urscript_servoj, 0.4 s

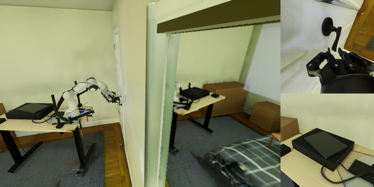R joints -2 56 36 -99 -125 173 21, -556 -458 5, -42 -50 -76, 77 24 -59, 36. Camera -1005 1660 999, 3 -93 -37, -100 -3 0
servoj([-0.0342, 0.9741, 0.6352, -1.7252, -2.1751, 3.0163, 0.3686])
rq_move(147)

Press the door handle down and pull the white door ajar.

servoj([0.0070, 1.0626, 0.6158, -1.6219, -2.1574, 3.0220, 0.3317])
rq_move(145)
